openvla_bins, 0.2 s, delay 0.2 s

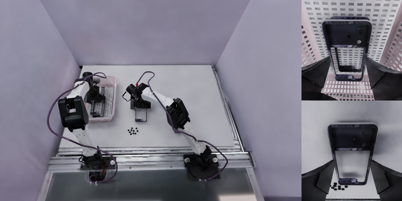R -68 59 1048, -1 28 96, 100 -1 2, 80. L -376 9 1056, -3 29 96, 100 -6 5, 80. Camera 961, 1 -52 -85

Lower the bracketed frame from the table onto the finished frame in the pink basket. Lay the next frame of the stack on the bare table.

128 130 131 128 128 128 184 128 131 132 128 128 128 185
